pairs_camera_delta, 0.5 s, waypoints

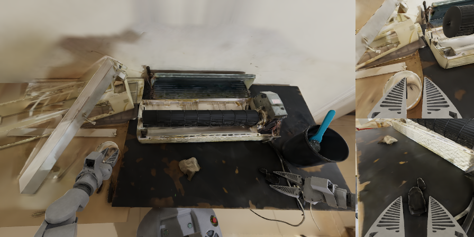R 493 311 741, -63 2 78, 52 -73 44, 63. L -324 162 722, -1 -33 94, 98 18 8, 41. Base. Camera 798, 4 -49 -87

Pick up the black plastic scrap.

R: position x=+0 y=-4 z=-1 rotation rx=+0.4 ry=-0.1 rz=+0.3 grip=+1 | L: position x=+0 y=+0 z=+0 rotation rx=+0.0 ry=+0.0 rz=+0.0 grip=+1 | base forward=+0 left=+0 turn_left=+0.0
